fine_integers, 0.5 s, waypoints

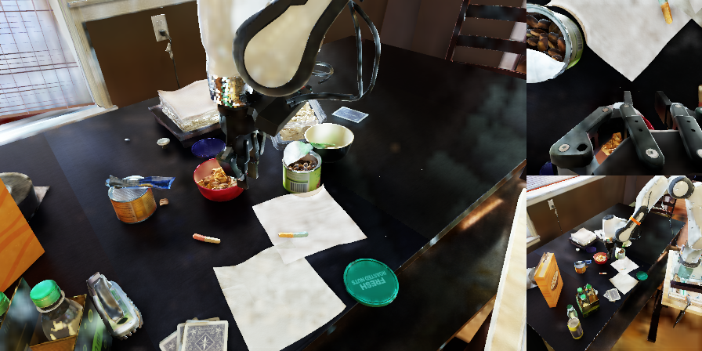R 564 87 86, -2 -1 -100, -12 99 -1, 32. Camera 219 491 493, 48 -63 -61, -82 -58 -4
56371,8679,8578,1848,-31104,186,3232

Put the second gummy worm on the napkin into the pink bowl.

48912,11176,8673,6410,-30755,50,3193
